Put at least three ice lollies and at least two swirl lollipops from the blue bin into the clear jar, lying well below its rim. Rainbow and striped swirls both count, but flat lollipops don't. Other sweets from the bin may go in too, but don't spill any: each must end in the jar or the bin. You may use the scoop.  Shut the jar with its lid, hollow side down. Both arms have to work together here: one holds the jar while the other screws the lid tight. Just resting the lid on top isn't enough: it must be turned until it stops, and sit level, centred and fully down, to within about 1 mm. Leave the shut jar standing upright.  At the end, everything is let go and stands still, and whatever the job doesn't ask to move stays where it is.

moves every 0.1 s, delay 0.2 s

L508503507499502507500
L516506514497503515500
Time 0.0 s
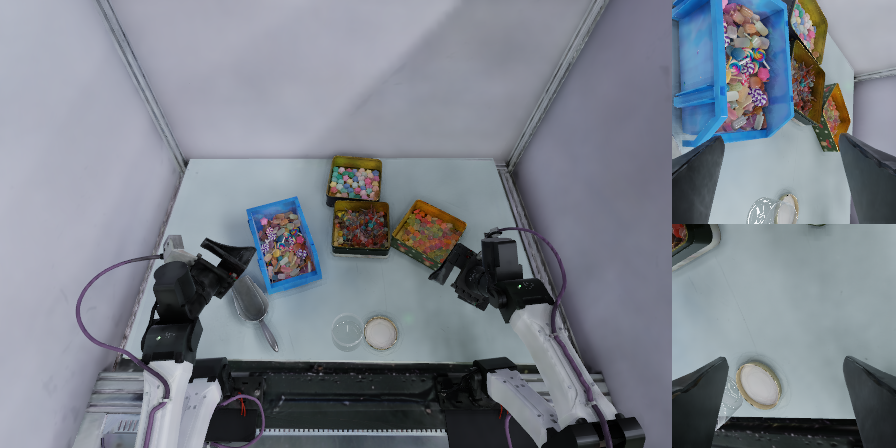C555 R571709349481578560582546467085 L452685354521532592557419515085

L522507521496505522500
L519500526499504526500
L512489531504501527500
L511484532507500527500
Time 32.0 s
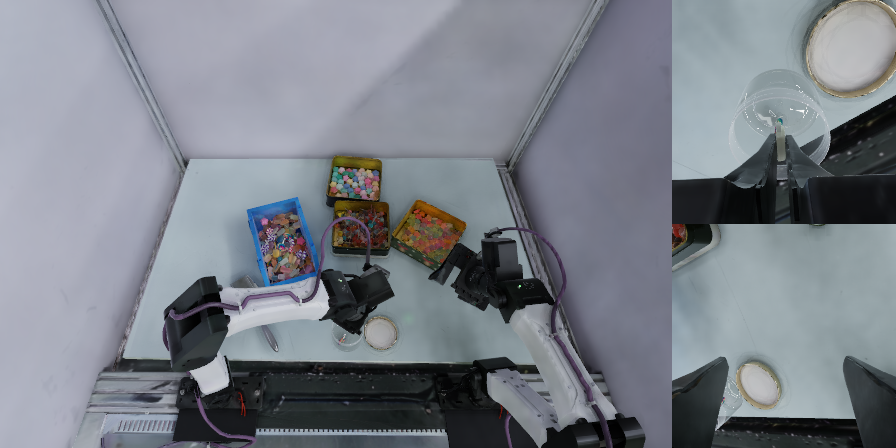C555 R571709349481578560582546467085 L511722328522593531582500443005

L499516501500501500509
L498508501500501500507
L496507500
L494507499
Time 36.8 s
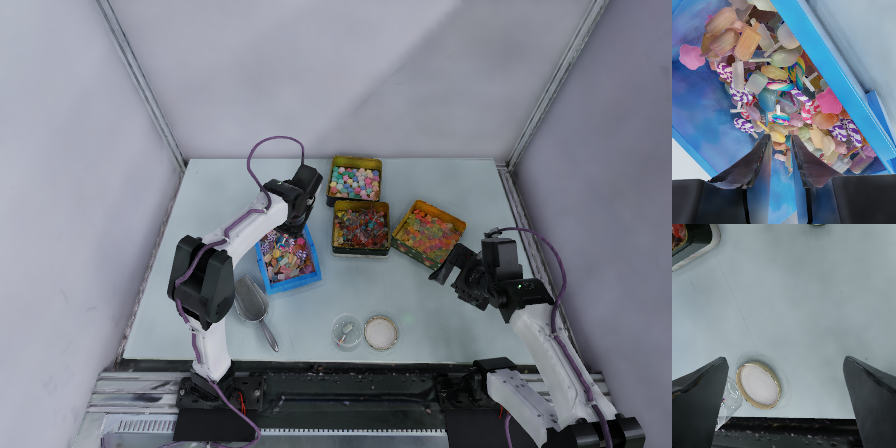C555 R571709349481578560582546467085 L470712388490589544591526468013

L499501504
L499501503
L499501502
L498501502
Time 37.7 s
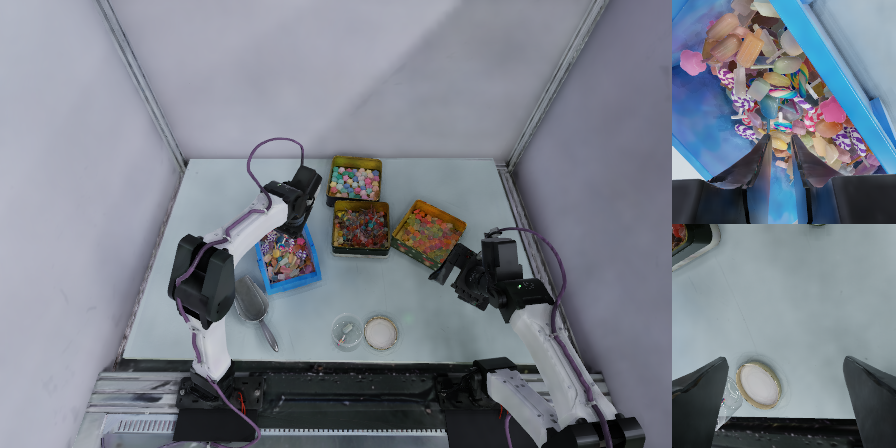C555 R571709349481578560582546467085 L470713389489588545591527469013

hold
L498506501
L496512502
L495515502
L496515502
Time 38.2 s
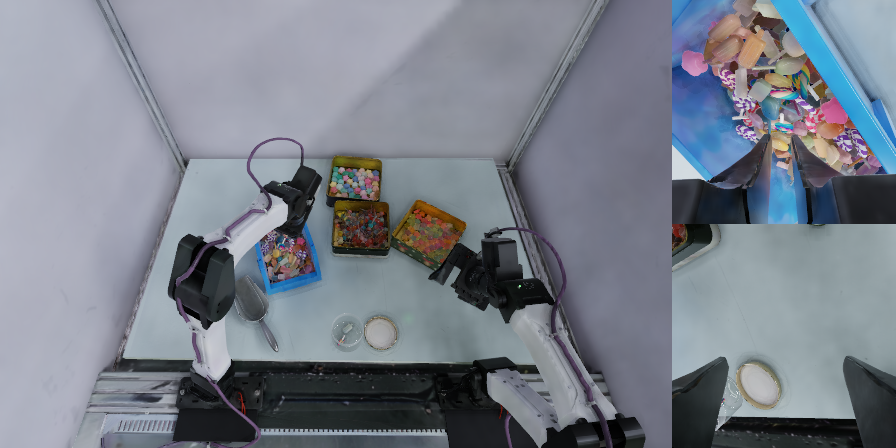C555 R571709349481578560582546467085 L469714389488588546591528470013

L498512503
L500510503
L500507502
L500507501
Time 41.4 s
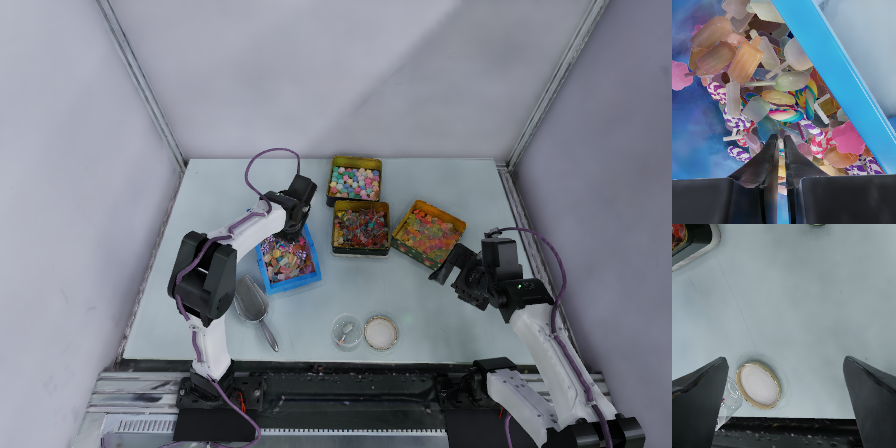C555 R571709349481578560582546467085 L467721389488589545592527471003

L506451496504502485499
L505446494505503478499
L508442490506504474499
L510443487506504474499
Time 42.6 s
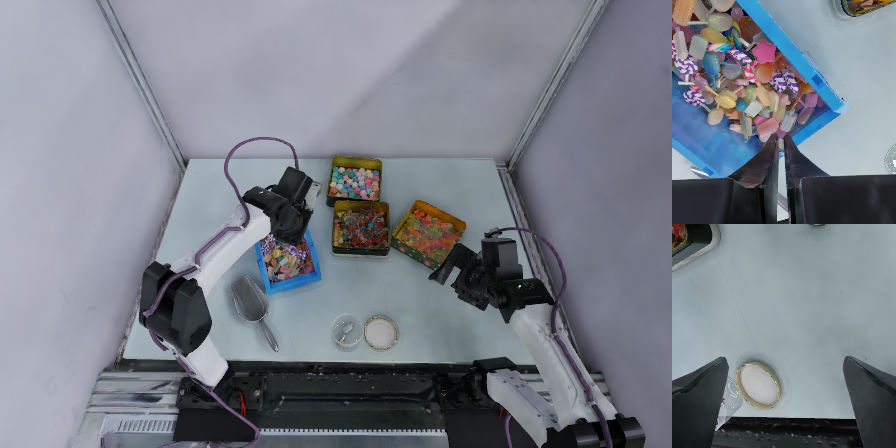C555 R571709349481578560582546467085 L479702373516589542592502460003

L521493465498506499499
L524494461498507499499
L528497458498507499499
L525500460499505499499
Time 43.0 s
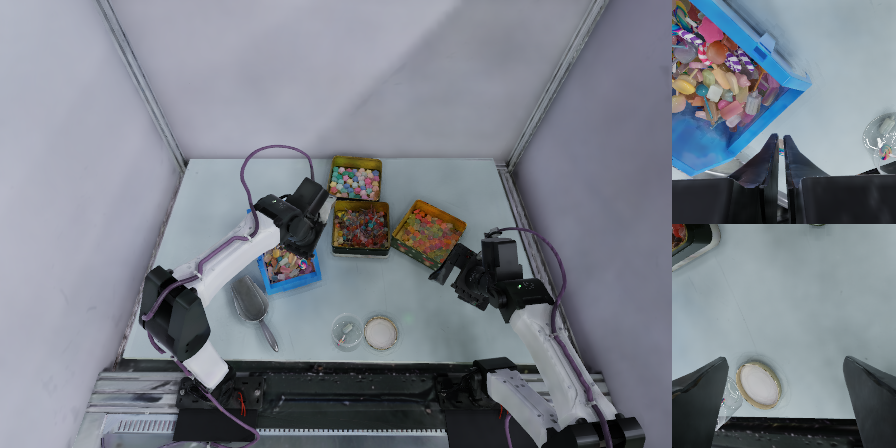C555 R571709349481578560582546467085 L488702362519591536588500452003

L520502465
L520503467500501499499
L522503468501501498499
L522501472502501498499
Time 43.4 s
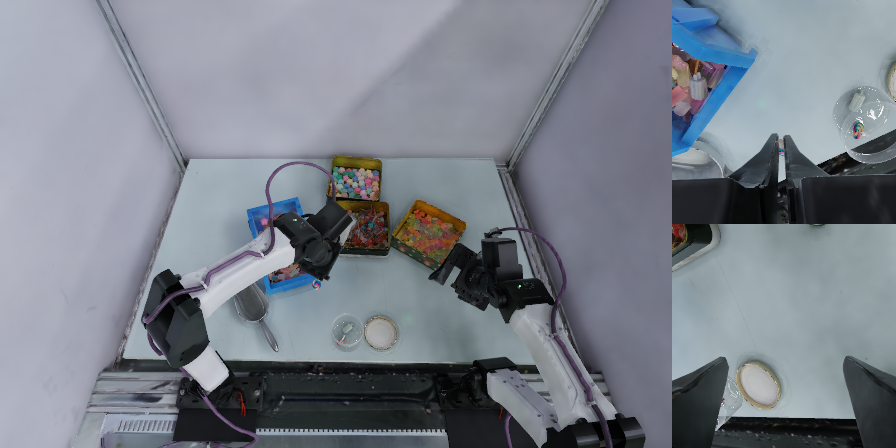C555 R571709349481578560582546467085 L494705351520593532585500447003

L524503471502501497499
L525503474502501497499
L524505476502501497499
L519502484502500497499
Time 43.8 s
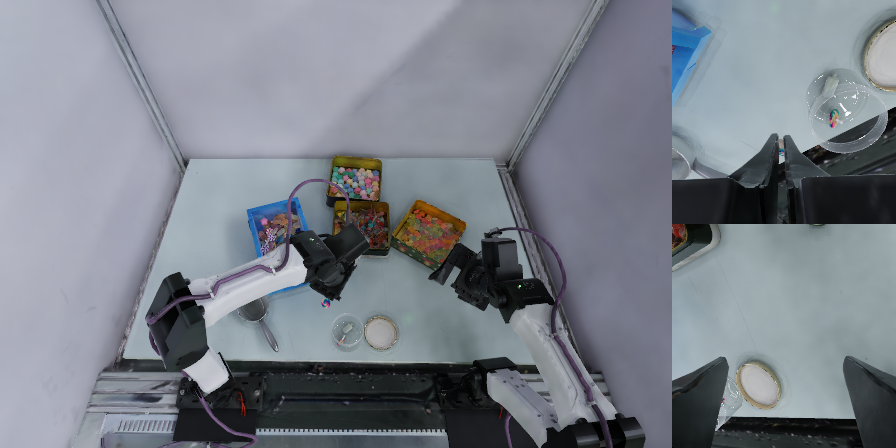C555 R571709349481578560582546467085 L501708339519594529583501444003

L516504488502500498499
L514505491
L514506490
L514506490
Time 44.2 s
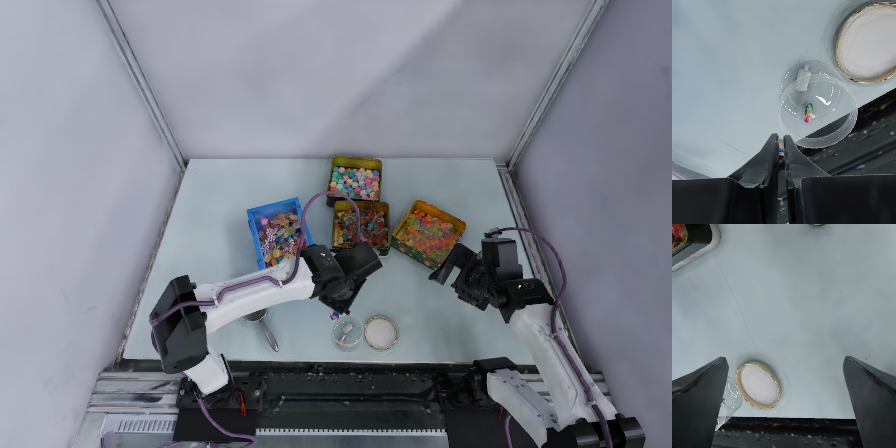C555 R571709349481578560582546467085 L505709334520593530583500444003

L512504492501501498499
L511503495
L510502495
L510502494
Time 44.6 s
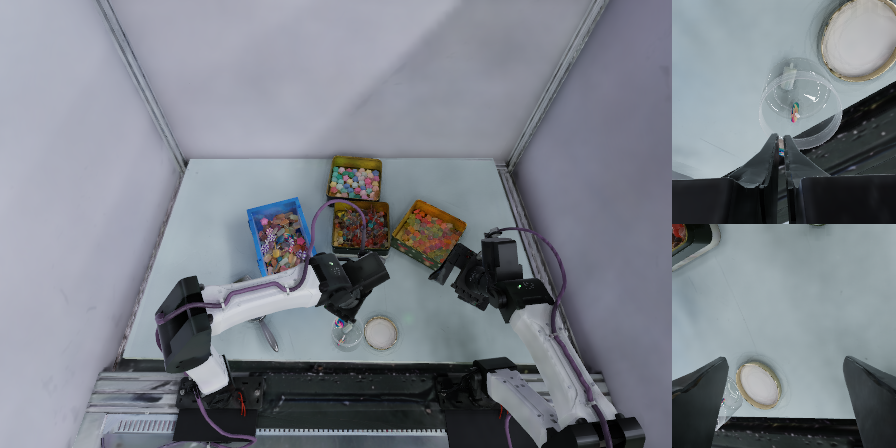C555 R571709349481578560582546467085 L508711330520593529582500443003

L510503494
L509502495
L507502498
L505500500
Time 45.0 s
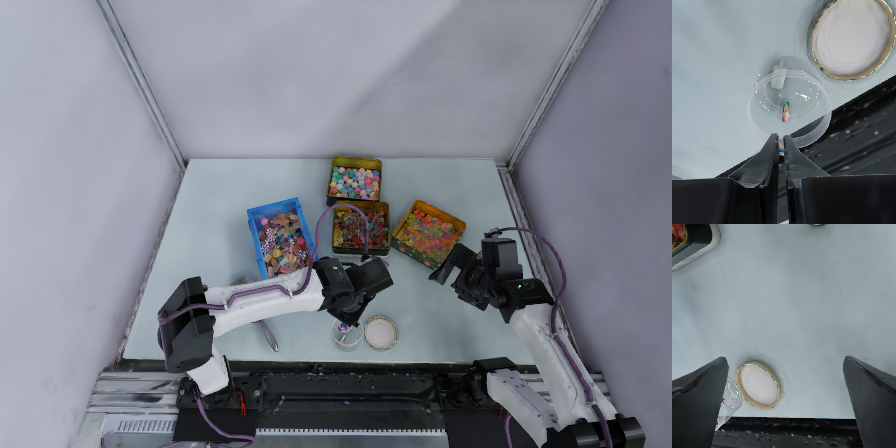C555 R571709349481578560582546467085 L510712328521593529582499443003

L504500502
L504499502
L504499502
L504499501
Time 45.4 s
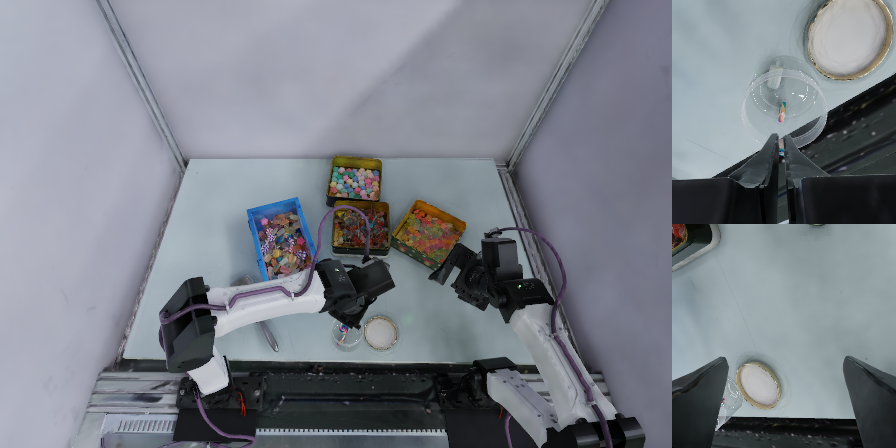C555 R571709349481578560582546467085 L510713328521593529582499443003

L503500500
L502500500
hold
hold
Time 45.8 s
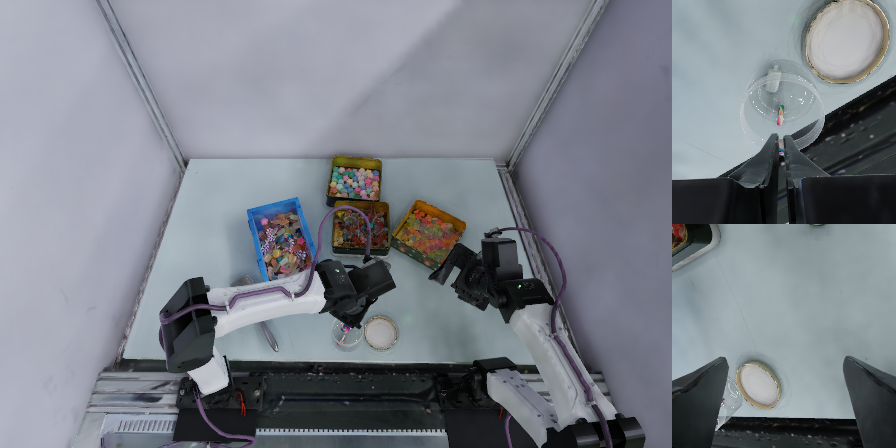C555 R571709349481578560582546467085 L511712328522593530582499443003

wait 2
L501509503
L504518506
L504527507
L504531506
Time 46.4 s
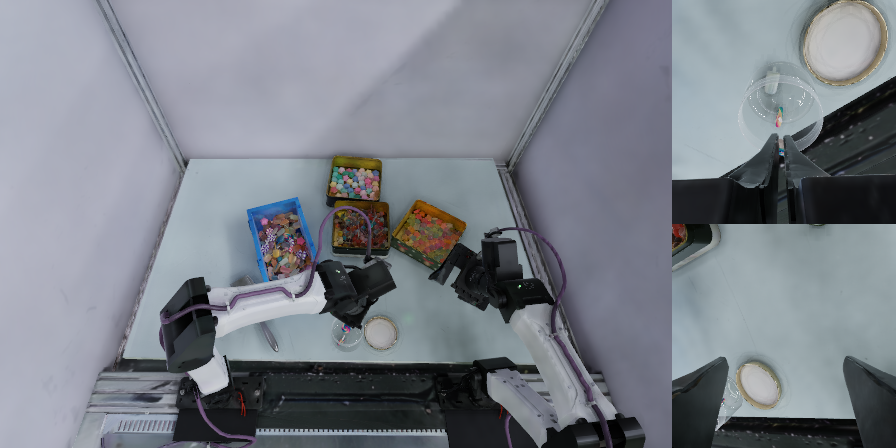C555 R571709349481578560582546467085 L512714328522593530582499443003

L503530505
L504527505
L505517506501500497514
L506508506501500497511
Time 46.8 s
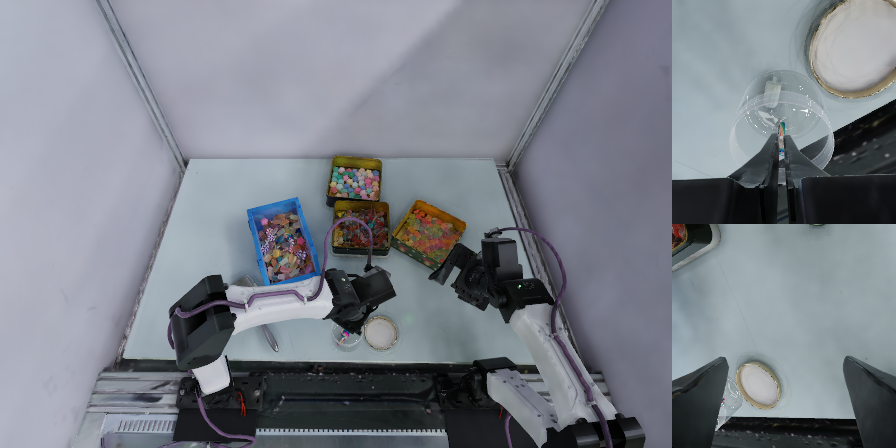C555 R571709349481578560582546467085 L511725328519594529582501442003

L506500506501500497509
L503498505
L501498504
L500499503
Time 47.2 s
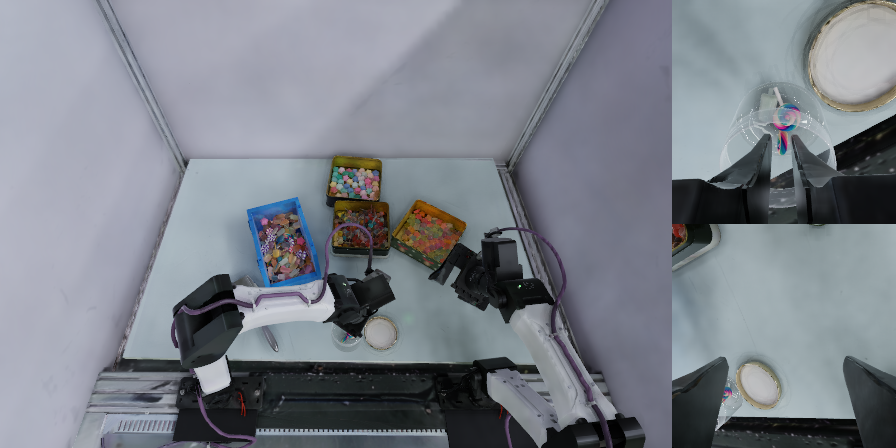C555 R571709349481578560582546467085 L512727329521593530581500442013

L499479504
L499459503
L491448516
L483443529
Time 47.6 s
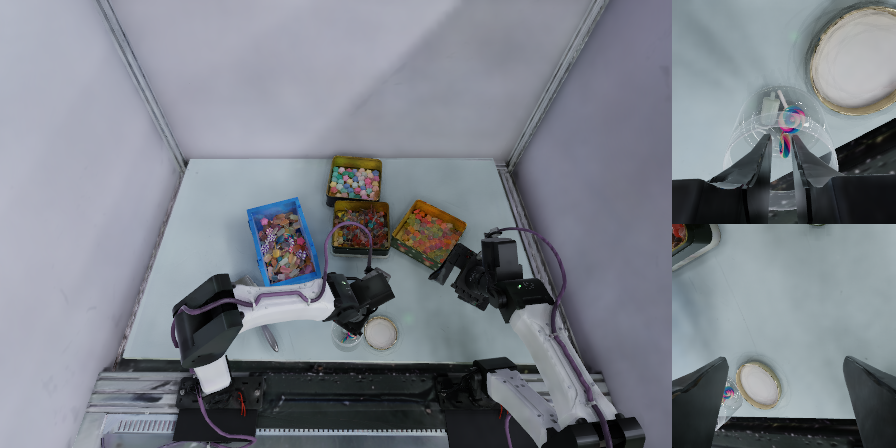C555 R571709349481578560582546467085 L512726330520593530582501442013

L472454536
L468463534
L472469529498504500500
L482475517498505499500
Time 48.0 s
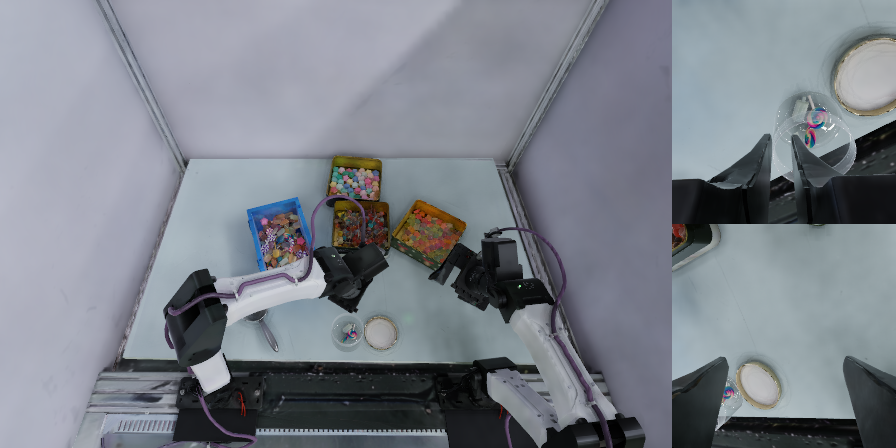C555 R571709349481578560582546467085 L508715341520592533584501446013

L484474518498505498500
L484473521499505498500
L482470527499505497500
L486475522499504497500
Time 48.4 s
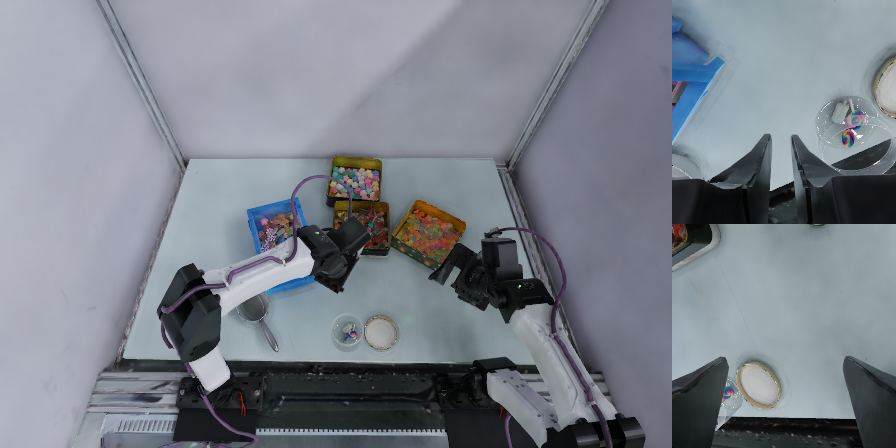C555 R571709349481578560582546467085 L500710350519593531583502445013

L485482522499506498509
L485487522498508499509
L482488528498508500507
L487490523498507499500
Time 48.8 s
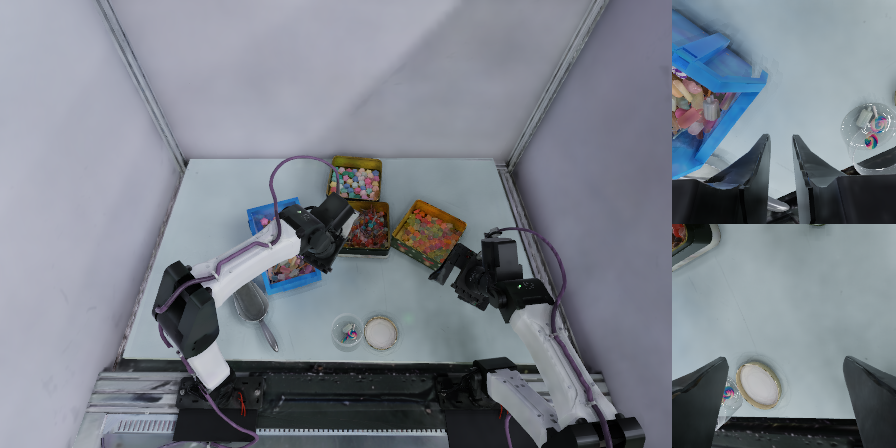C555 R571709349481578560582546467085 L495705359520592533583501445018

L487492523498508499500
L487494523498511499500
L485494530498512499500
L487494525499509499500
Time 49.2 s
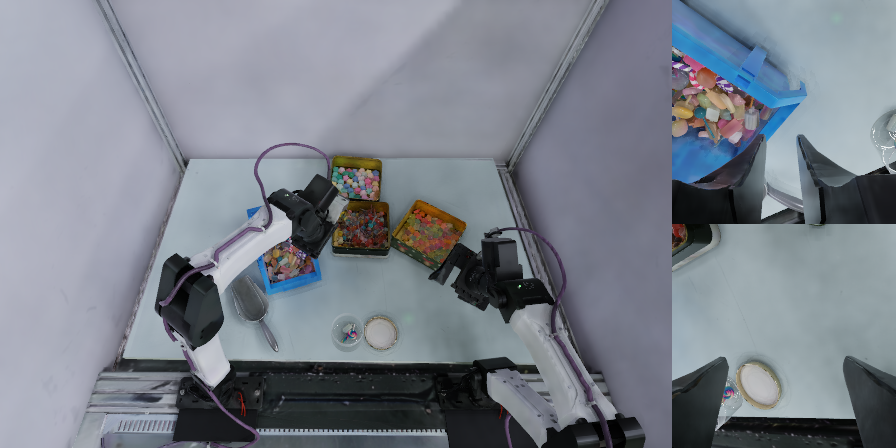C555 R571709349481578560582546467085 L488704370520593531580502441022

L487494524499510499500
L488494524499511498500
L486493531499512498500
L488494525499509498500
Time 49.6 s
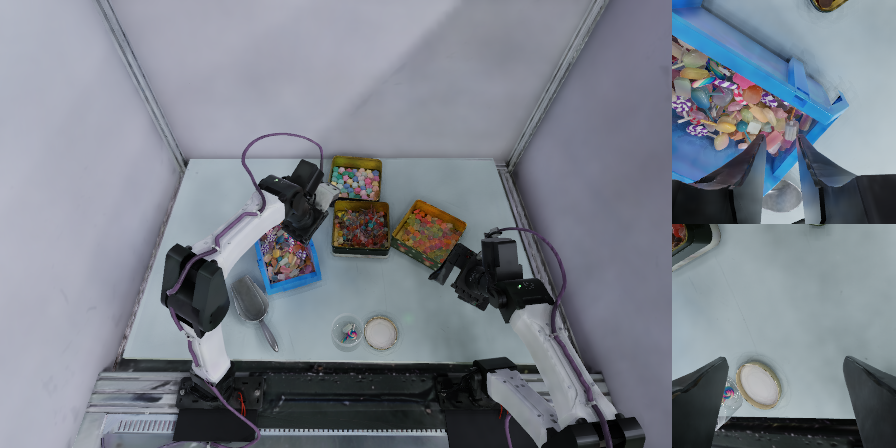C555 R571709349481578560582546467085 L482705380521593530577504436022

L487495524498510498500
L488495523498511498500
L487493530499512498500
L489495522499510498500
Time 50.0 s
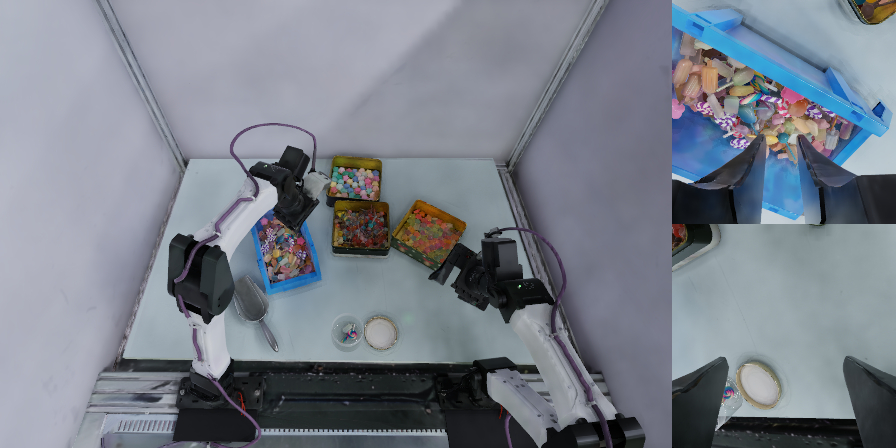C555 R571709349481578560582546467085 L475705390522593529573504432022

L488499520498510498500
L492500516498510498500
L493499519498510497500
L495500515498508497500
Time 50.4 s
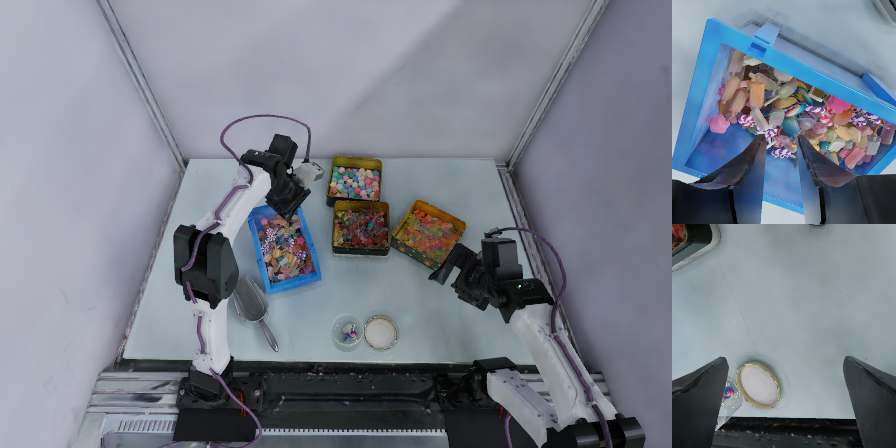C555 R571709349481578560582546467085 L469706400522593528568506427022

L498504506498506497500
L503506499498505496500
L507506496498504496500
L507508496498503496500
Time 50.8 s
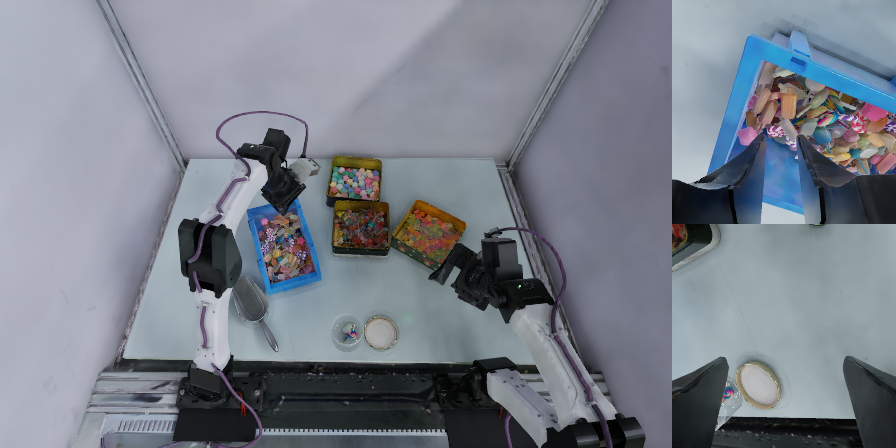C555 R571709349481578560582546467085 L465708405523594527565506424022

L507507499499503495500
L507507500500502495500
L507507500500502495500
L506507500500502495500
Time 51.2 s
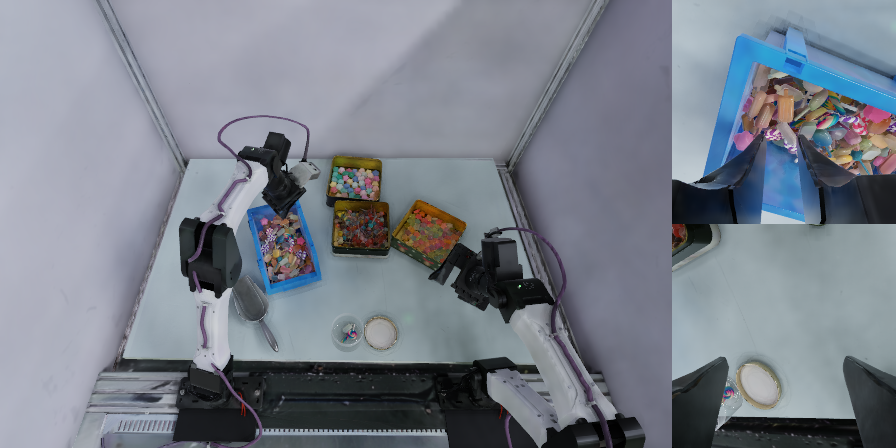C555 R571709349481578560582546467085 L465711405523594525564505423022

L507502501501502495500
L507499501501502495500
L507496500501501495500
L508495499500501496500
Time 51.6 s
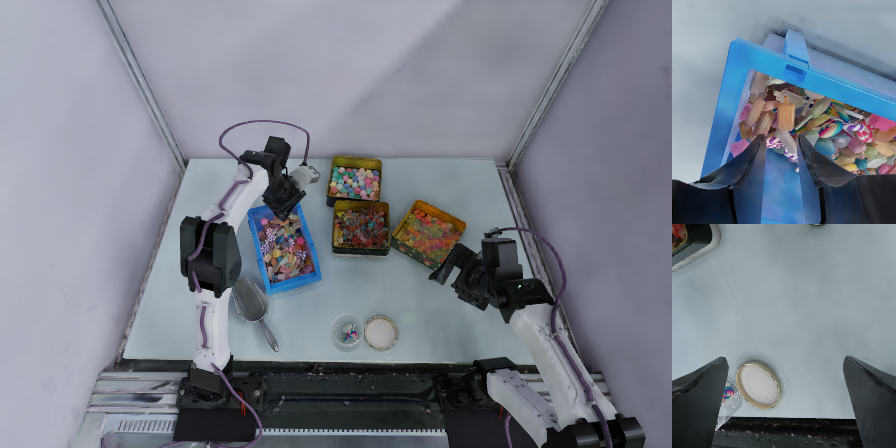C555 R571709349481578560582546467085 L465714405523594525564505423022

L507495498500501496500
L507495498500501496500
L506495498500501496500
L505495498500501497500
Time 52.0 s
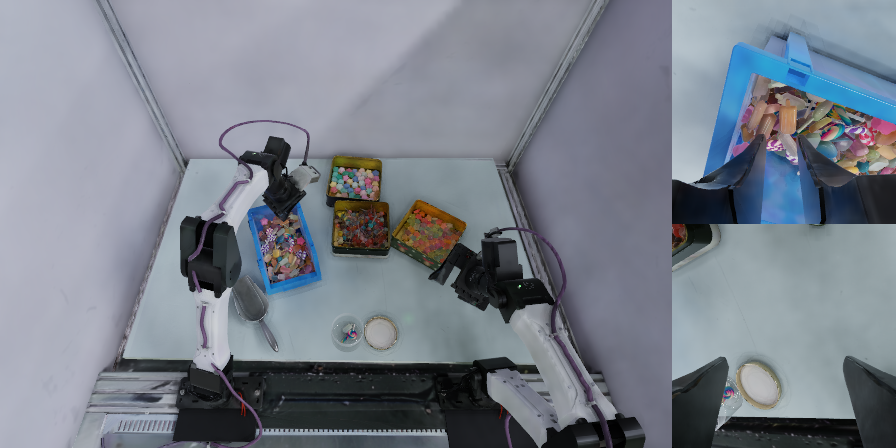C555 R571709349481578560582546467085 L466714405524594525563504423022

L504495499
L502495499
L501495499
L500496500
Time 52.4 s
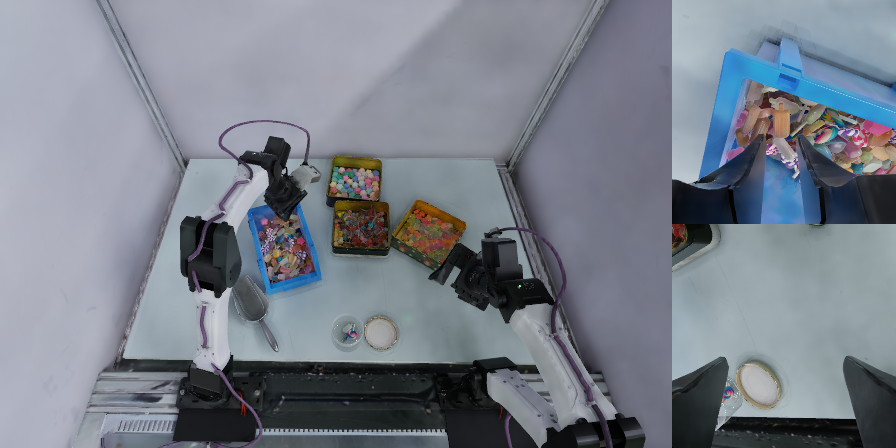C555 R571709349481578560582546467085 L467714405527593524563502422022

L500496500
L500496500
L500496500
L500496500
L499496500
L499496500
L499496500
L500496500
L500497500
hold
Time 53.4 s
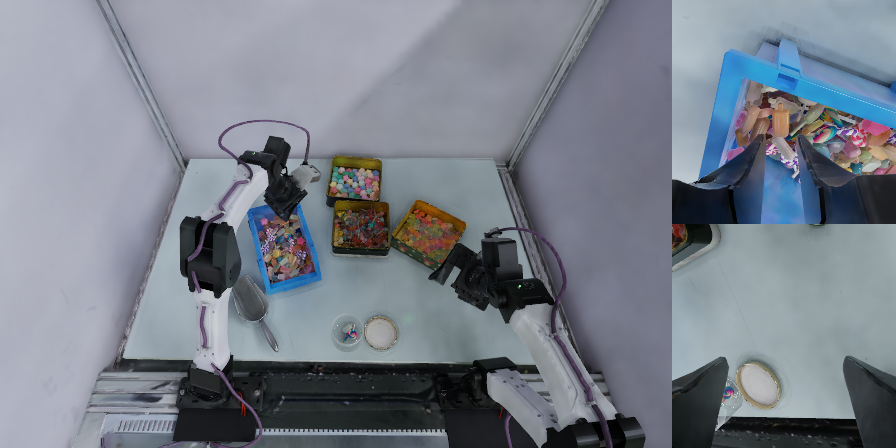C555 R571709349481578560582546467085 L467714405527593524563502422022

hold
hold
hold
hold
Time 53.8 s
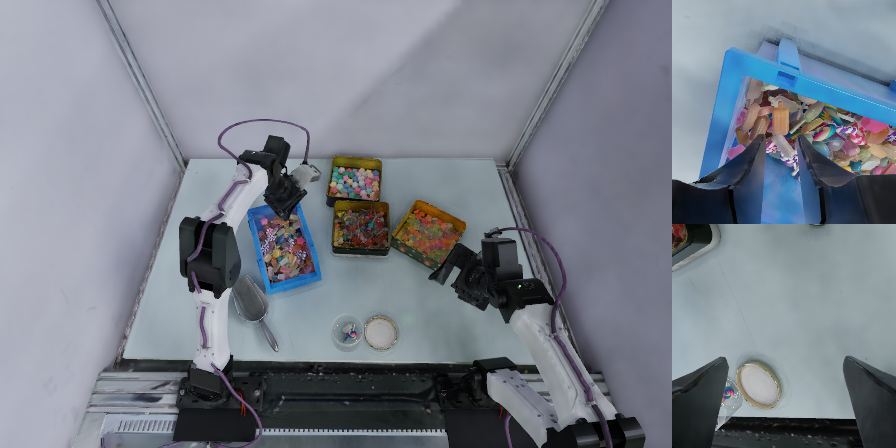C555 R571709349481578560582546467085 L467713405527593525563502422022

hold
L499509501
L499515502
L499518502
L499522501
L499522501
L499520502
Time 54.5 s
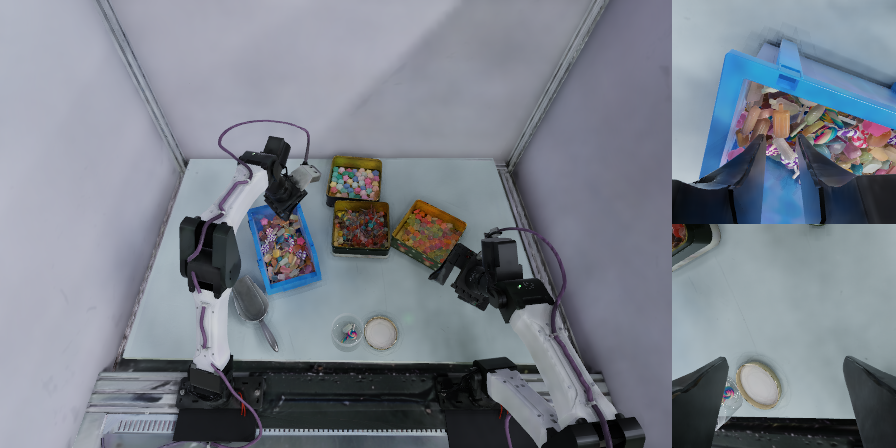C555 R571709349481578560582546467085 L467715405527593525563502422022

L499516503
L499515503
L499517502
L499520501
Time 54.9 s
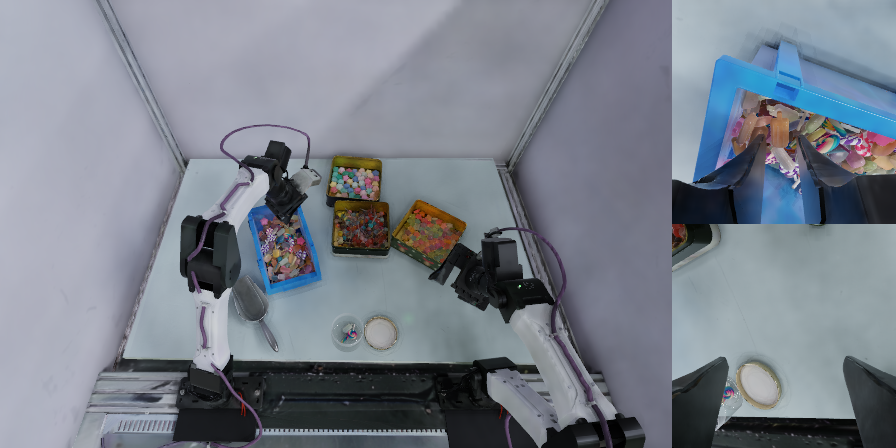C555 R571709349481578560582546467085 L467718405527593525563502422022

L498519500
L498516501
L498514501
L498512501
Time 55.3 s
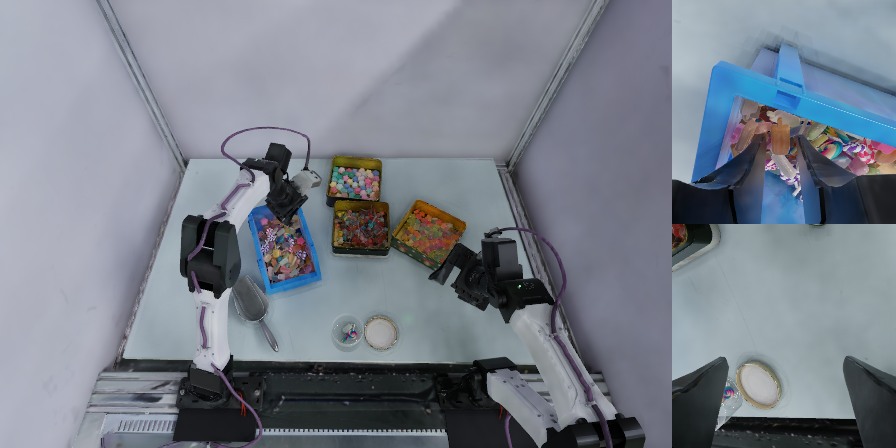C555 R571709349481578560582546467085 L467720405527593525563503422022

L498512500
L498512500
L498512499
L498511499
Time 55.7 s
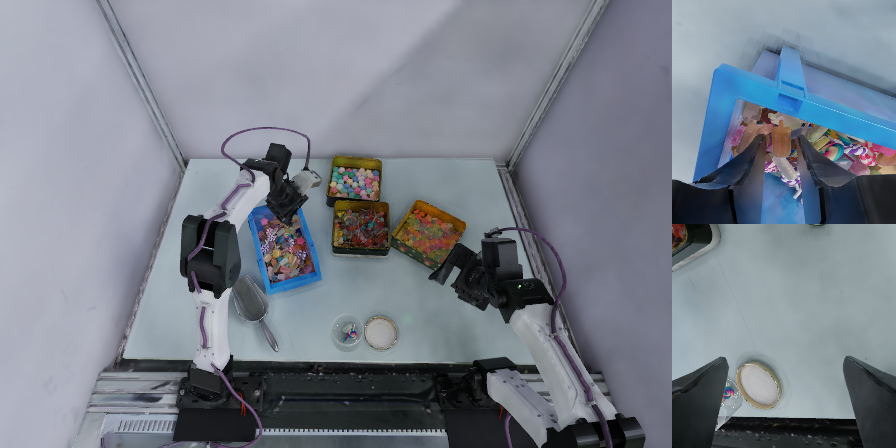C555 R571709349481578560582546467085 L467720406527593526563503422022

L498509500
L498507500
L498507500
L498507500499500500485
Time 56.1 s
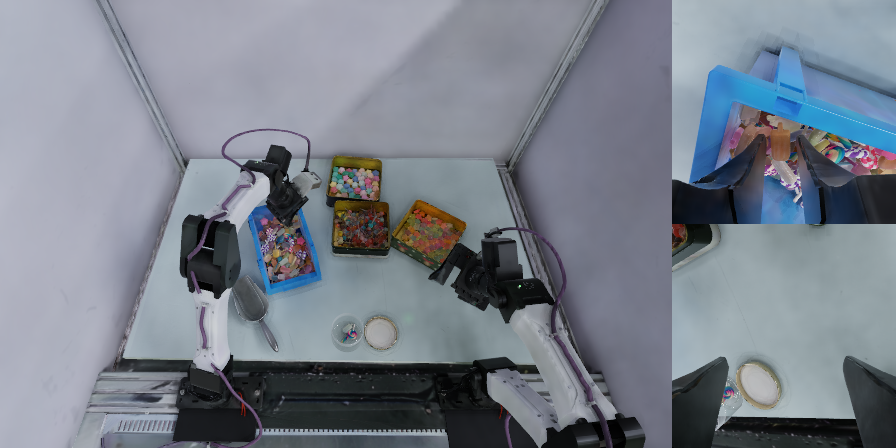C555 R571709349481578560582546467085 L467721405527593526563503422022

L498507500499501500485
L499508499498501500490
L499508498498501501494
L499507498498501501494
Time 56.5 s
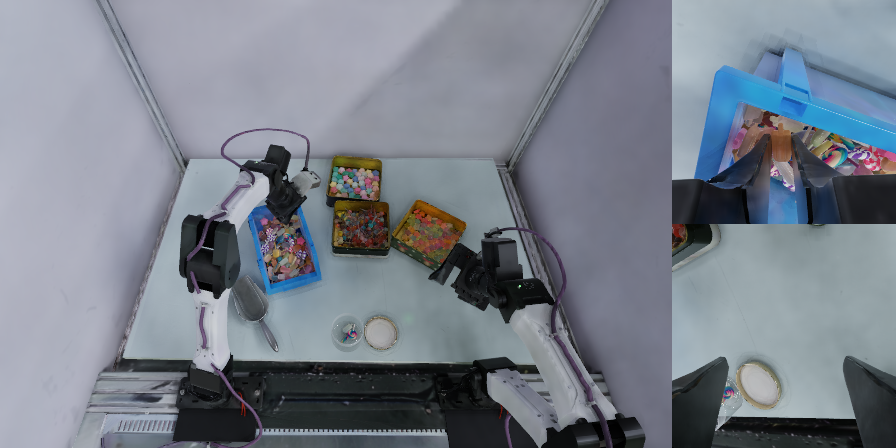C555 R571709349481578560582546467085 L467721406527592527563504422014

L499507498498501501494
L499507498
L499507498
L499507498
L499507498
L499507498
L499507498
L499507498
L499507498
L500496497
L500485497
L499473496499501498490
L499462496500500496490
L500456493503500490490
L502450487505501484490
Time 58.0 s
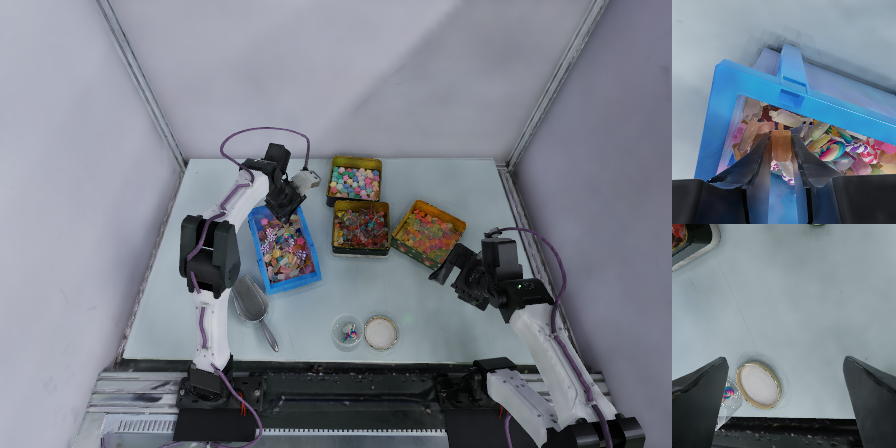C555 R571709349481578560582546467085 L466719406527593526563503422014

L512453475506502485490
L521456464506502488490
L527465468505502492490
L533474468504502495490
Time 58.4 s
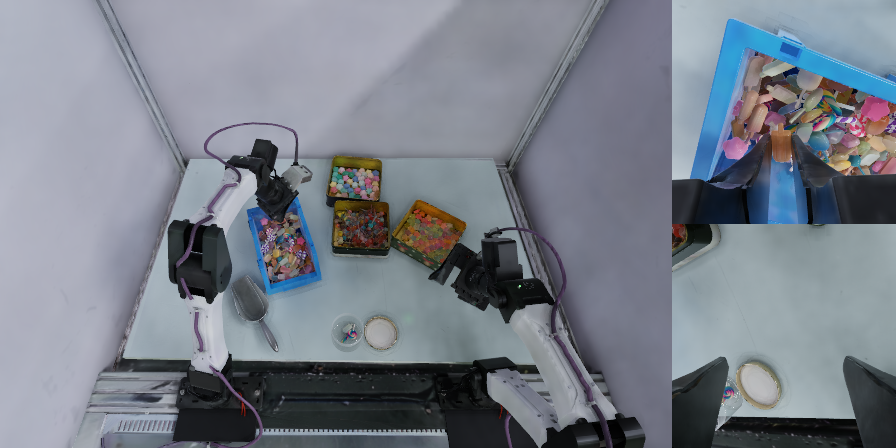C555 R571709349481578560582546467085 L464711400535590527564498423014

L535482467502501496490
L534486462501500498490
L532483461501498499490
L530480463503497500490
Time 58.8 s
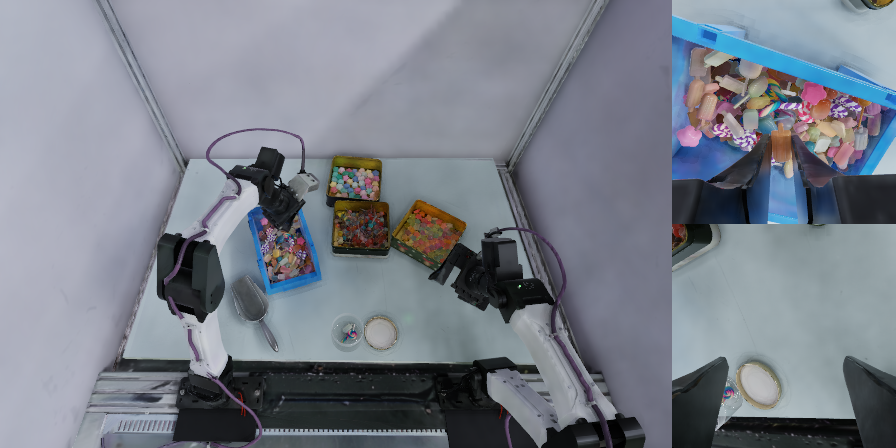C555 R571709349481578560582546467085 L471709390538589525561496421014

L528481464503496500490
L527483463503496501490
L527485463502496501490
L526486464502496501490
